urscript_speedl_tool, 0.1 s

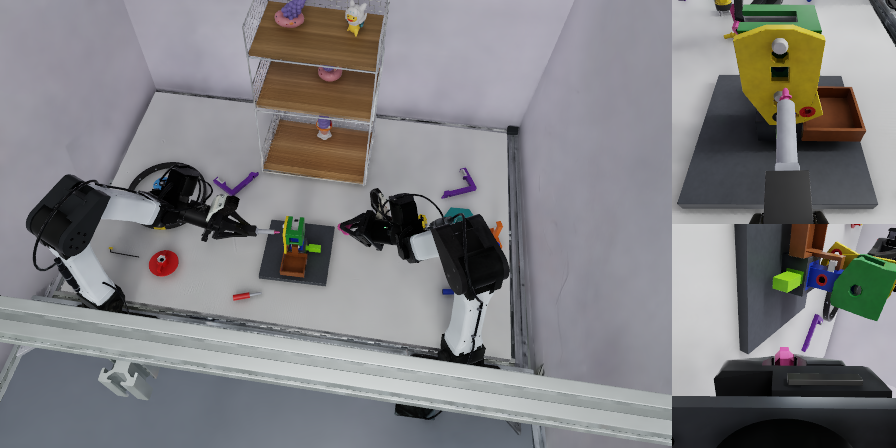R 34 1124 707, -81 44 39, -49 -87 -4, 17. L -217 1103 687, 91 40 -12, -13 0 -99, 20. Camera 1202, 1 84 54, 100 -1 0

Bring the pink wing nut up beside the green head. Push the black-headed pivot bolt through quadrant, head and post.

speedl(in_tool([0.008, 0.056, 0.011, -0.40, 0.02, -0.51]), a=5) # right
rq_move(255) # right
speedl(in_tool([0.000, 0.000, 0.000, 0.00, 0.00, 0.00]), a=5) # left
rq_move(255) # left
